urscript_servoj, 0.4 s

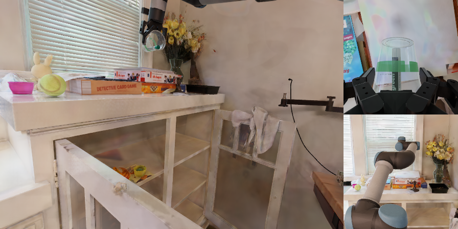R joints -207 -30 18 -93 -89 1, 873 -293 241, 23 -9 -97, -47 -88 -3, 74. Camera 384 488 63, 40 -90 -19, -91 -42 6
servoj([-3.6175, -0.5285, 0.3218, -1.6183, -1.5490, 0.0193])
rq_move(33)

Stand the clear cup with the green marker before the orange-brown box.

servoj([-3.6284, -0.6501, 0.5590, -1.7283, -1.4250, 0.2520])
